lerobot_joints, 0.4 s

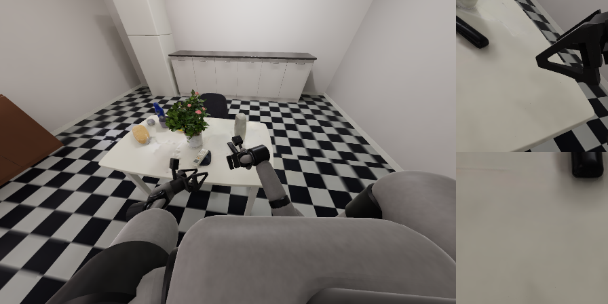R joints 9 0 -30 -124 -8 78 0, 513 19 125, 59 26 -77, 42 -91 1, 90. L joints 47 29 34 -143 47 35 -46, 400 192 160, 70 -70 -17, -56 -67 48, 89. Torso joints 640. Base. Camera 63 59 637, 70 1 -71, 2 -100 0
{"right_j1.pos": 8.9, "right_j2.pos": -0.3, "right_j3.pos": -30.2, "right_j4.pos": -124.2, "right_j5.pos": -7.8, "right_j6.pos": 78.2, "right_j7.pos": 0.4, "right_grip.pos": 100, "left_j1.pos": 47.0, "left_j2.pos": 29.4, "left_j3.pos": 33.6, "left_j4.pos": -142.7, "left_j5.pos": 47.2, "left_j6.pos": 34.6, "left_j7.pos": -46.5, "left_grip.pos": 99, "t1.pos": 640.0, "forward.pos": 0.0, "left.pos": 0.0, "turn_left.pos": 0.0}

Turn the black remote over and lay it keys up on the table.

{"right_j1.pos": 8.9, "right_j2.pos": -0.3, "right_j3.pos": -30.2, "right_j4.pos": -124.2, "right_j5.pos": -7.8, "right_j6.pos": 78.2, "right_j7.pos": 0.4, "right_grip.pos": 99, "left_j1.pos": 47.0, "left_j2.pos": 29.4, "left_j3.pos": 33.6, "left_j4.pos": -142.7, "left_j5.pos": 47.2, "left_j6.pos": 34.6, "left_j7.pos": -46.5, "left_grip.pos": 99, "t1.pos": 640.0, "forward.pos": 20.1, "left.pos": 0.2, "turn_left.pos": -0.2}
